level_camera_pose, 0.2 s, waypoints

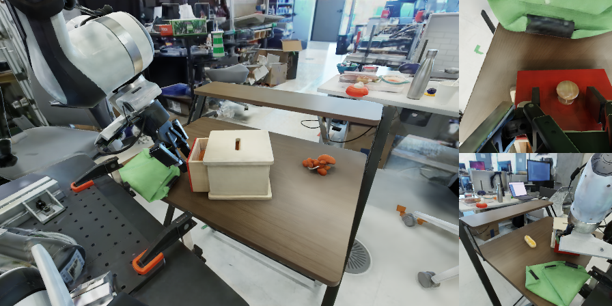R -119 315 464, 48 88 -2, 6 -1 100, 53. Camera 378, -2 53 84, 100 4 0
R470579366548588498506499600053

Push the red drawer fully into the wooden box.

R485580366550586497506500600053
